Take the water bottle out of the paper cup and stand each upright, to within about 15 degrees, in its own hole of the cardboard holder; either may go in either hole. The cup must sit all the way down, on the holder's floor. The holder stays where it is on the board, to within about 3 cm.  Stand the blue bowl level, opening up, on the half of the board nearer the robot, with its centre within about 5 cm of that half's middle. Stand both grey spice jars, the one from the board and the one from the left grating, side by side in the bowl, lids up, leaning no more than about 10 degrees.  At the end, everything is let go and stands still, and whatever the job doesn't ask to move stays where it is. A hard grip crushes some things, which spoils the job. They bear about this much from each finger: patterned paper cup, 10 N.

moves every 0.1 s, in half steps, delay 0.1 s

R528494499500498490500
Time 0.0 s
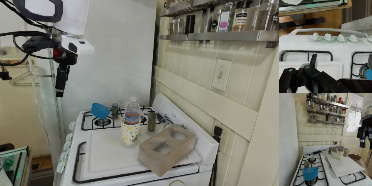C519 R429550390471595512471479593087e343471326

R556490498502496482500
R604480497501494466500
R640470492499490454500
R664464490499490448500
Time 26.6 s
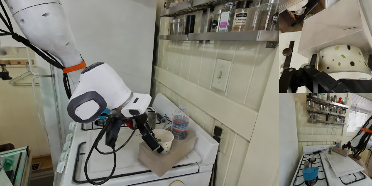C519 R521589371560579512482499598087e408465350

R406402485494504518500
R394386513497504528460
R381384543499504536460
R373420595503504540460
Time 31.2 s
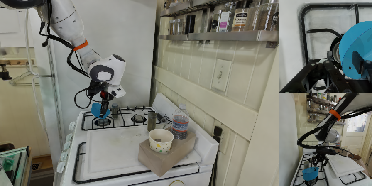C519 R450605457469594516485479597040e411471373

R498502496502500494500
R498500494
R498498490
R500496490
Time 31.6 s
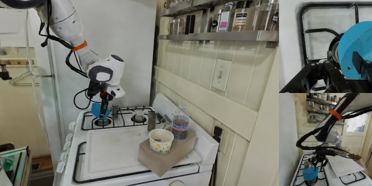C519 R449606457471594517485478596040e411471373

R502494490
R504494492
R502494496
hold
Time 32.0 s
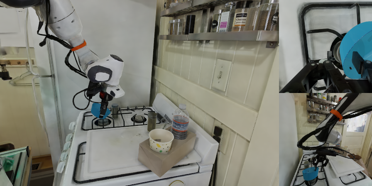C519 R450606456471594517485478596040e410470372

hold
hold
hold
hold
R500502500500500500460
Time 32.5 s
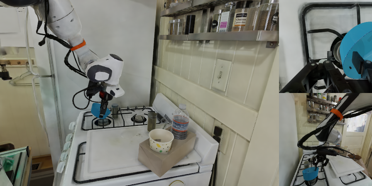C519 R449605456472594517485478596040e410470372

R500502500500500500460
R500502500500500500462
R500502502500500500473
R500502502500500500482
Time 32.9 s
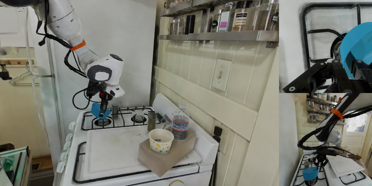C519 R449605456472594517484478596013e410470372

R500502502500500500492
R500502502500500500495
R500502502500500500495
R500502502500500500495
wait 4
R500480500
R500460500
R498426500
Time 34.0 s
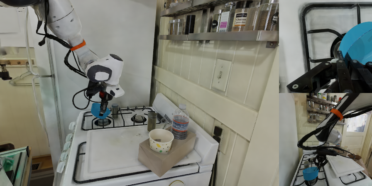C519 R450605456472594517484478596005e409469372

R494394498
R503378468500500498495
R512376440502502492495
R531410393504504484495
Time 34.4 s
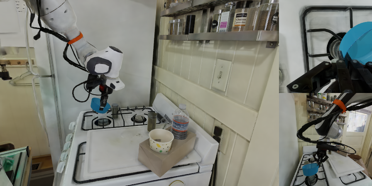C519 R450595456473595517482478596005e404466368

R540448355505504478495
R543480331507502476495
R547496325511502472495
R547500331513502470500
